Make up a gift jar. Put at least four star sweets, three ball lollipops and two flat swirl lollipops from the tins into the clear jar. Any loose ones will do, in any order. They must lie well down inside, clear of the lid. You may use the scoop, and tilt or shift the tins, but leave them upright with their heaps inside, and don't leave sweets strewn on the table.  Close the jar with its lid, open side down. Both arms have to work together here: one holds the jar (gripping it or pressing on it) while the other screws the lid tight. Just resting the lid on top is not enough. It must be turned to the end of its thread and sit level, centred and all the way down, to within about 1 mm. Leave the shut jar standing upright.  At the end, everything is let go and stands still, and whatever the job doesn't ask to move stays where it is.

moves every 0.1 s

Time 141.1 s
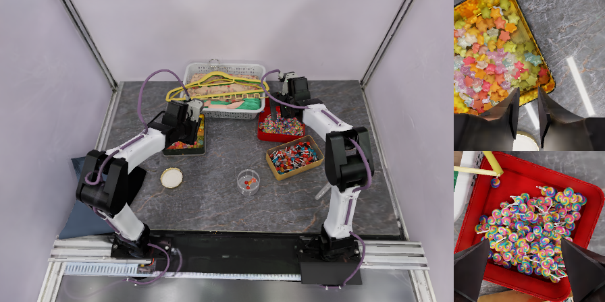C560 R545722423485570570598500521084 L460723396526575560591502458021

L482502529502497499500
L487510524500498500500
L496514516500501501500
L505515512499503500500
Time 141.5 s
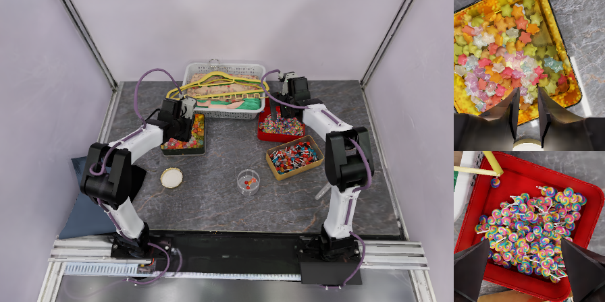C560 R545722423485570570598500521084 L453729401522577559593502464021

L507510510500504500500
L508507509501504500500
L509504509501504500500
L509504509501504500500
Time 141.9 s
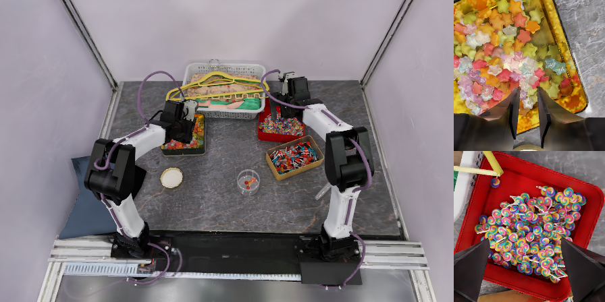C560 R545722423485570570598500521084 L454733401522579557593501463021

L508506508501504500500
L508505508501504500500
L508504509501504500500
L508505508501504500500
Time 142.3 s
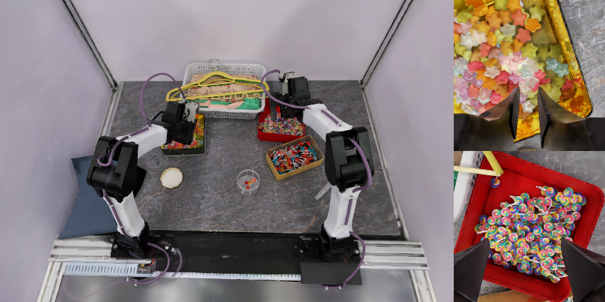C560 R545723423485570570598500521084 L454736402521580556593501463021

L508503507501504500500
L508499508502504499500
L508496508503503499500
L508495508503503499500
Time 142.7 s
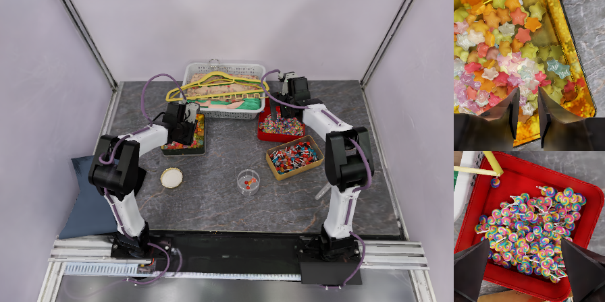C560 R545723423485570570598500521084 L454738402521581555593501463021

L508496507502504499500
L507497506502503499500
L506497505502503499500
L505497504
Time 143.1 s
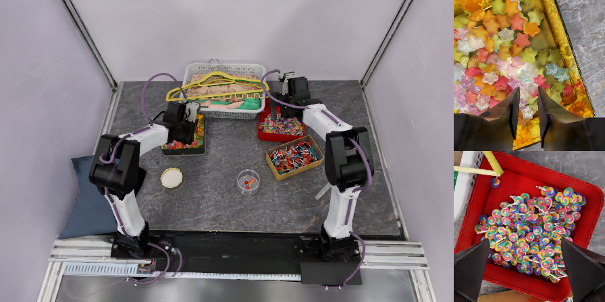C560 R545722423485570570598500521084 L454737403522580556592501462021

L503497503
L502498502
hold
hold
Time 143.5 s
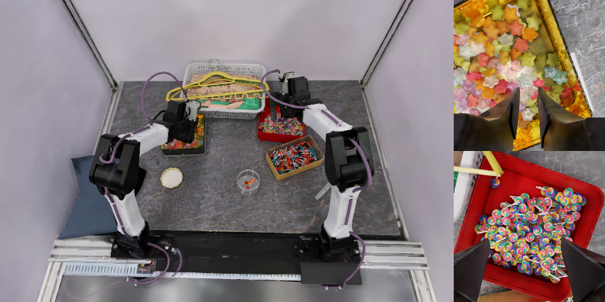C560 R545722423485570570598500521084 L455736404523579557592501461021

L500501498
L500501498
L500501498
L500501499
hold
L500501499
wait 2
R502500500500507502460 L501506497498500501500
R504500500500514504460 L502512495496501501500
R506500500500521506460 L502515496496501502500
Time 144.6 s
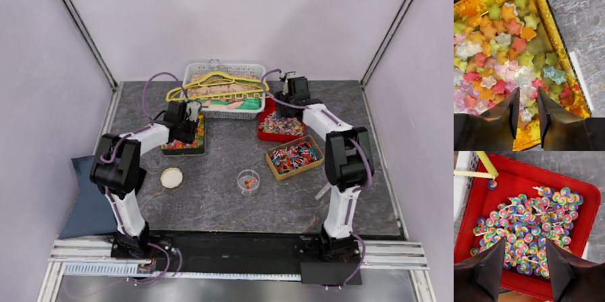C560 R546722424489570571599501515044 L456738403523580556592501460021

R508500499499526508473 L500516497496500502500
R508500498499528509478 L499513498496500501500
R507500498499529509489 L499510499497500501500
R507501497499529509500 L499506500
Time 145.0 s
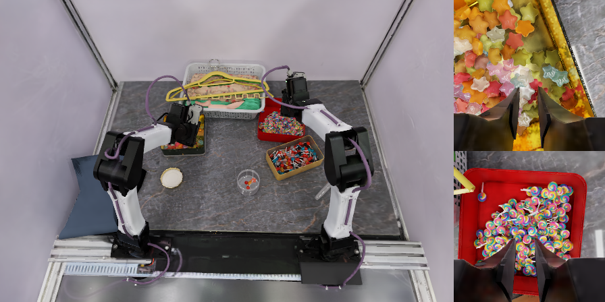C560 R549722424501569572599507492020 L456742403523582553591501460021

R507501497499529508500 L499504500
R508501497498530508500 L498504500
R508500497498530508500 L498503500
R508498498499530508500 L499503500
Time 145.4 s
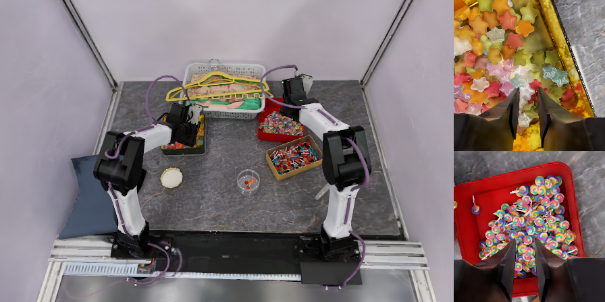C560 R551723424514570570594514468020 L456742403523582553591501460021

R509497497499530508500 L499503500
R509498497499530508500 L499503499
R509499496499530507500 L498503499
R510500495498530507500 L499503499
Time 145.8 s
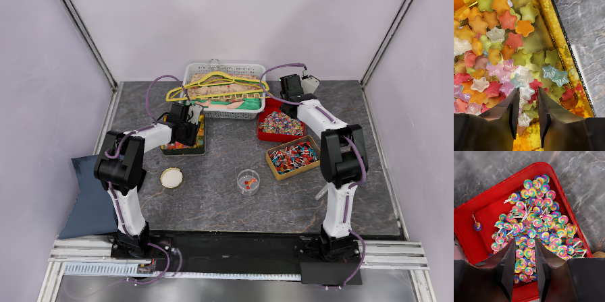C560 R553722425526571566581521445020 L456742403523582552591500460021

R510501494498531507500 L499503499
R510501494498531507500 L499503499
R510502492498531506500 L499503500
R511503491497530505500 L499503499
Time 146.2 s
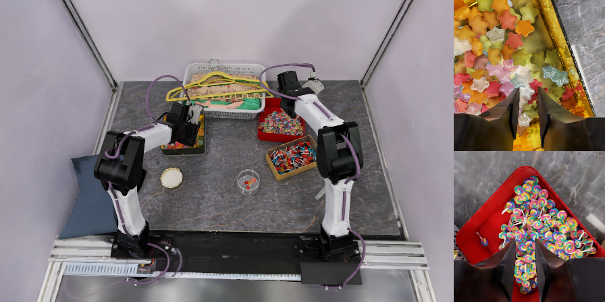C560 R554722426536573558562527427020 L456742403523582552591500460021

R511504490496530505500 L499503499
R511506490496530505500 L500503499
R512509489496531505500 L500503499
R511517489494526502500 L500503499
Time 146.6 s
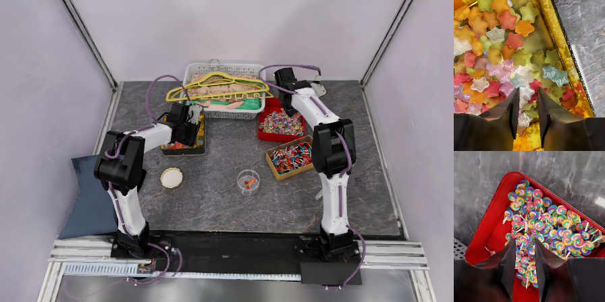C560 R555724427543577548540531414020 L456742403523582552591500460021

R510522490493520500500 L499503499
R509523490493514498500 L499503499
R508519490494510497500 L500503499
R507512492495507497500 L500503499
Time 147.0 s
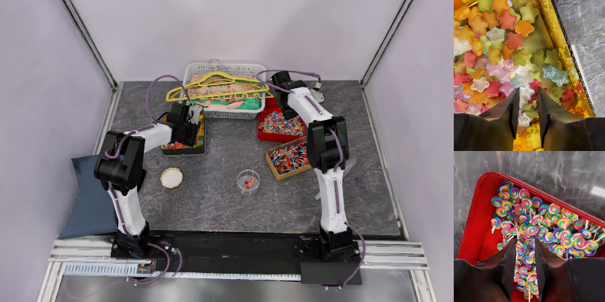C560 R556732427546580538529527408020 L456742403523582552591500460021

R506506495497505497500 L500503499
R506505496497504497500 L499503499
R506506495497503496500 L500503499
R506507496497503496500 L500503499
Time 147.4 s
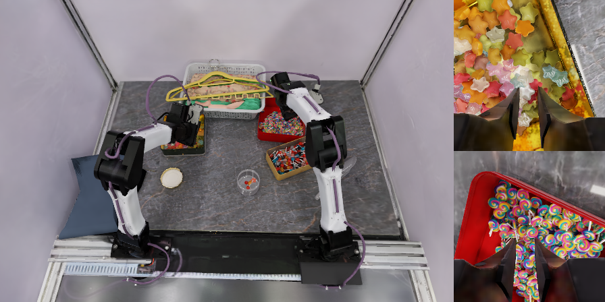C560 R556735427547580537528526408020 L456742403523582552591500460021

R506507496497503496500 L500503499
R506504496497503496500 L499503499
R506500496498503496500 L499503499
R506497495499503497500 L500503499
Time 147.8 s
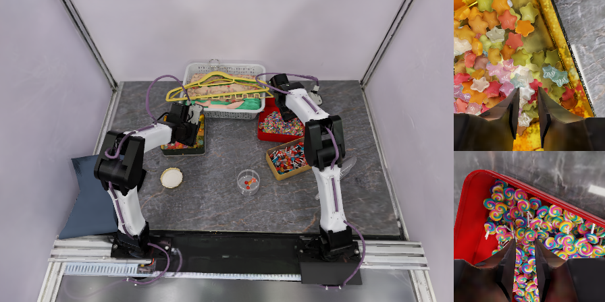C560 R556737428547581536527525407020 L456742403523582552591500460021

R506496494498503496500 L500503499
R506496494498503497500 L500503499
R506496494498502496500 L499503499
R506498494498502497500 L499503499
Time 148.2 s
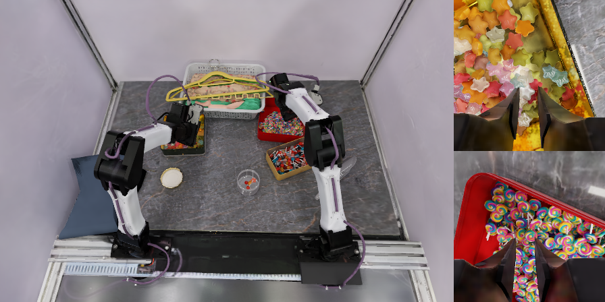C560 R557736428549580535526525407020 L456742403523582552591500460021

R504499494498501497500 L500503499
R502499496 L500503499
R501499498 L500503499
L499503499
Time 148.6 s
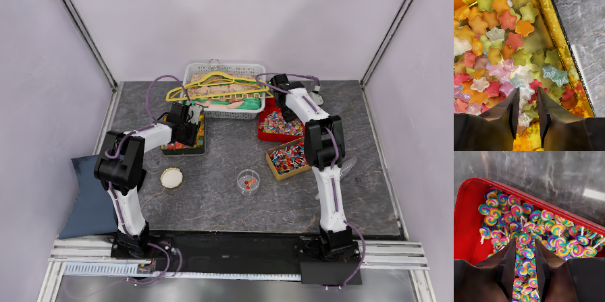C560 R558736426551579533526522406020 L456742403523582552591500460021

R498499501 L499503499
R498499501 L500503499
R498499501 L500503499
R498499501 L500503499
L499503499
L500503499
L500503499
L500503499
R499504503 L499503499500500500486
R499508505 L499503499500500500486
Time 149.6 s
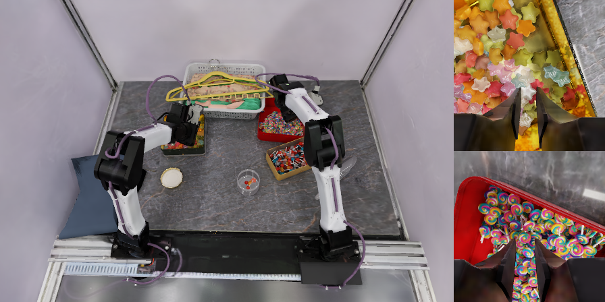C560 R558736426551579533526522406020 L456742403522582552591501460016

R499511506499500500500 L500502499499500500491
R499514506 L500502499499500500493
R499516504 L500497499501500500493
R500515499 L500492499502500499493
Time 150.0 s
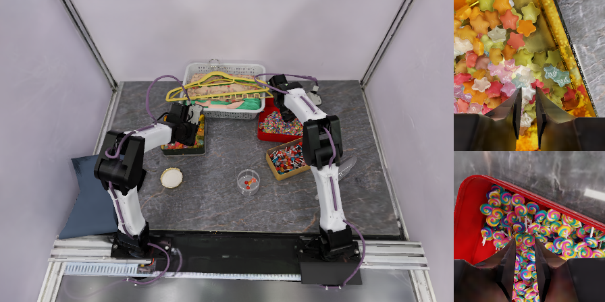C560 R557739428551579533526522406020 L456742403522582552591501460015

R500512499 L500489499
R500509500 L500487499503500499490
R500509499 L501484499504500499490
R500509499 L500481499504500498490
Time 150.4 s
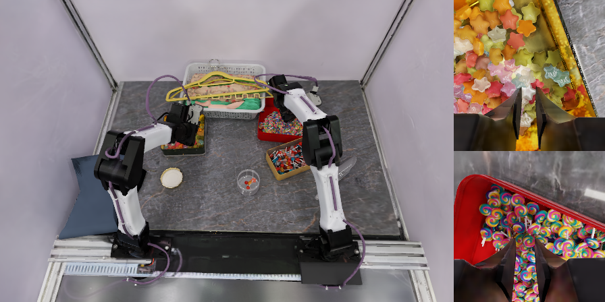C560 R557739428551579533526523406020 L456742403522582552591501460015

R501509499 L500478499505499498490
R501509498 L500477499505499498490
R501509498 L500477499505500498490
R501507498 L500478499505500498490
R501506497 L500478499505499498490
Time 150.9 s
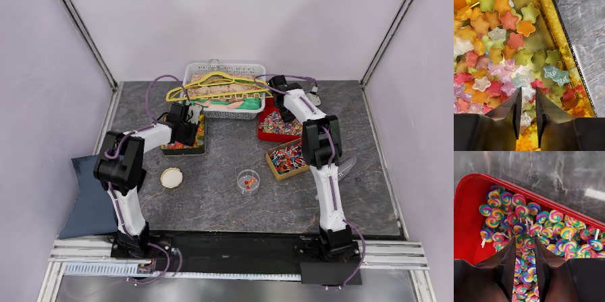C560 R557740429551579534526523406020 L456742403523582553591501459015

R501505497 L500479499505499499490
R501504496 L500479500505499498490
R501504496 L500480501505499499490
R501504496 L500485501503499499490
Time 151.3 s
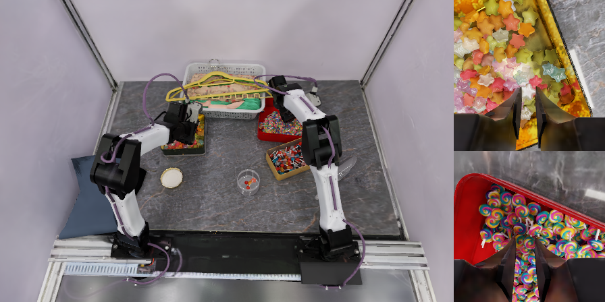C560 R557740429551579534526523406020 L456737403524580556591501459015

R501504496 L500494500
R501504496
R501504496 L499504499
R501504497 L499504499
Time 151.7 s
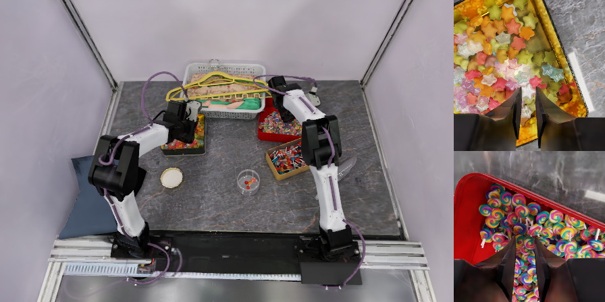C560 R557740429552579534526523406020 L456735403524579557591501460015

R501504497497500501500 L499504499
R500504497497500501500 L499504499
R500504497497500501500 L499504499
R499503497 L500503499
R499503497 L500503499
R499503498 L500503499
R498503498 L500503499
R498503498 L500502500
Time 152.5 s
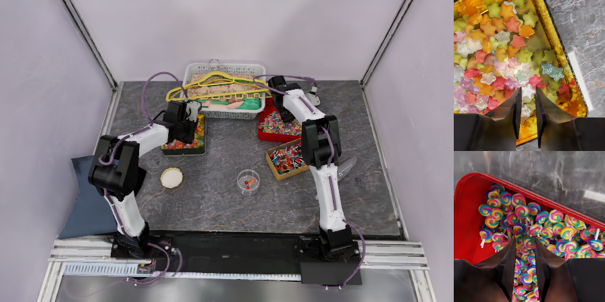C560 R557740429552579533527522406020 L456736403524579556592501460015

R498503498 L500502500
R499503498
R499503498
R498503498
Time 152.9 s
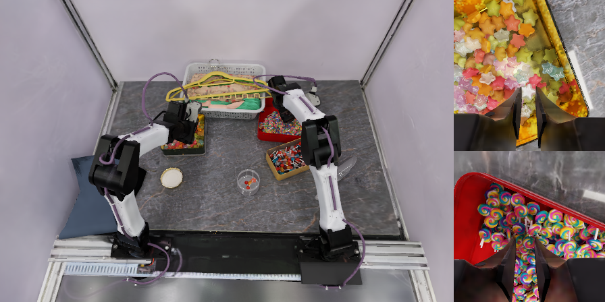C560 R557740428552579533527522406020 L456736402524580556592501460015

R499502499
R499502499
R499502499
R499502499
R499502499
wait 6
R500501499500500500487 L500484500504501499490
R500502499500500500487 L500469500506501498490
R500501500500500500492 L500463499508500498490
